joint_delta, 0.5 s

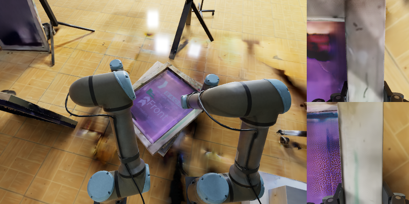R joints -83 -120 -117 -33 91 -305, 537 -293 117, 0 -1 -100, -74 -67 1, 53. L joints -77 -130 -97 -44 89 241, 651 241 113, -2 0 -100, 74 67 -1, 48. Camera -110 -8 1224, 53 3 -85, 2 -100 -2

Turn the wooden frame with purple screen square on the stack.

R495470560468504454460 L507507485513500465460
